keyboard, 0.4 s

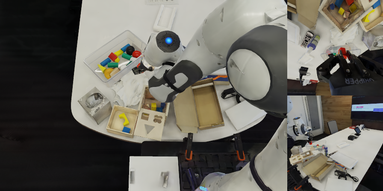R 7 759 510, -19 92 33, -85 2 -53, 22. Camera 1008, 1 89 45, 100 -1 0

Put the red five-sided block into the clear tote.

> a25 f6 w39 i1 q2 x22
